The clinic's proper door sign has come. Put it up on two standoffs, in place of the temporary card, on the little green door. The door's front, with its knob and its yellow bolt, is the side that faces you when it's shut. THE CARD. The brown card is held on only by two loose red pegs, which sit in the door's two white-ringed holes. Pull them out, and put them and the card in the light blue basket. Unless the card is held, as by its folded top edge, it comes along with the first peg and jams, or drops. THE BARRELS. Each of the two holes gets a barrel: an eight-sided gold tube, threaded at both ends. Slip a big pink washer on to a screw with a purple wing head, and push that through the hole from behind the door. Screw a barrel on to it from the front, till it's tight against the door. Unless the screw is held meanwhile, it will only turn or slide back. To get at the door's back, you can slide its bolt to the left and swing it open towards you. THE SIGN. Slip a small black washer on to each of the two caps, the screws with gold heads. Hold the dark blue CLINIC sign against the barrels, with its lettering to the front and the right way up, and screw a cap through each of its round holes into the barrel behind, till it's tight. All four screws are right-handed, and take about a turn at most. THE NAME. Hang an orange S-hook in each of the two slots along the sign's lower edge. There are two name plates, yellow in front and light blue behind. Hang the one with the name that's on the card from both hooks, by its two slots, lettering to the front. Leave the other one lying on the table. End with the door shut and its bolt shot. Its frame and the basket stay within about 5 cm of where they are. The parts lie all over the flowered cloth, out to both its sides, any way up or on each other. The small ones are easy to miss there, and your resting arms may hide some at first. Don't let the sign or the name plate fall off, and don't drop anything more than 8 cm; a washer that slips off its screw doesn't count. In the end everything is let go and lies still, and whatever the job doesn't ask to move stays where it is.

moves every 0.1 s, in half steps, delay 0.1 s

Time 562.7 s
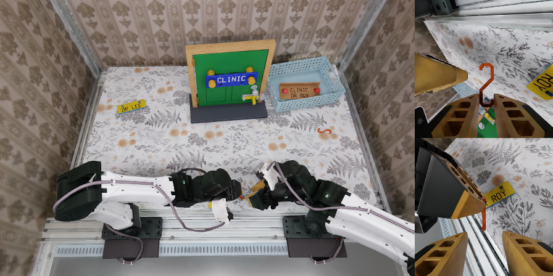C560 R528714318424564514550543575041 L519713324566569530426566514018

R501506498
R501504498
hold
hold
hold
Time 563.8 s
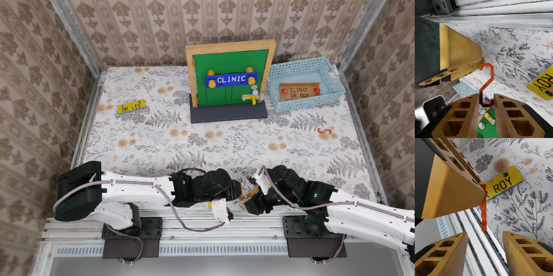C560 R525721315427568508550544575041 L519713324566569530426566514018

R477498518507508508500
R479500514506508505500
R480500513506506505500
R480502510506506505500
R486500512506506505500
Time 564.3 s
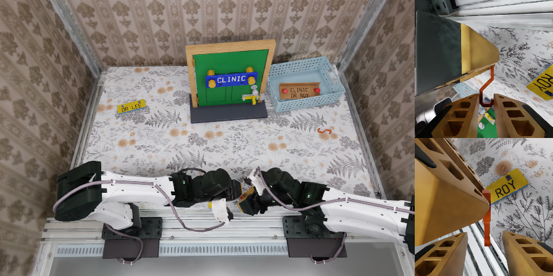C560 R521723315427567509550545574041 L519713324566569530426566514018

R490496510506506505500
R494492511506506505500
R496492509505504504500
R496492509505504504500
R497494508503504502500
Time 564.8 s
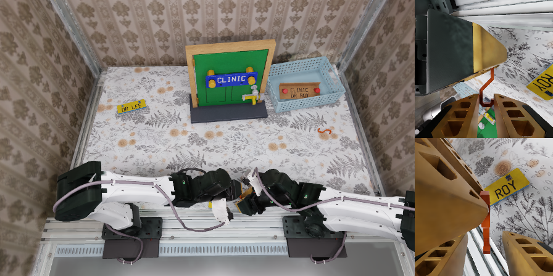C560 R520724315427567510551544574041 L519713324566569530426566514018

R497494508
R499496504
hold
hold
hold
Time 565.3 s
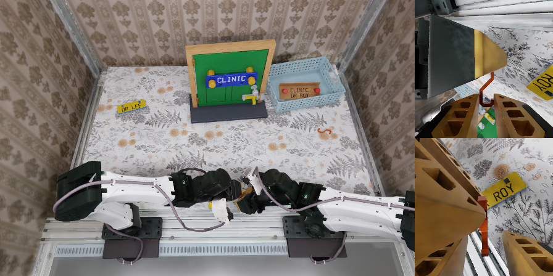C560 R520724316426567512552544573041 L519713324566569530426566514018

R498498499502498501460
R498498499502498501460
R500498500502498501481
hold
hold
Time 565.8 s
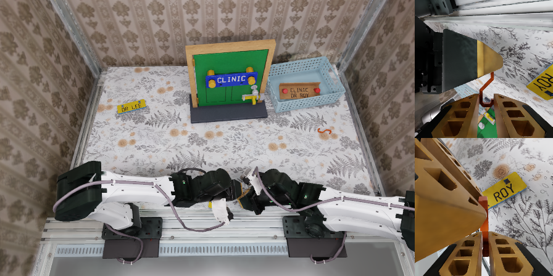C560 R520724316426566512552544574005 L519712324566569530426566514017

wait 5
L498502499499500502522
L498502499499500502522
L498502499499500502518
hold
hold
hold
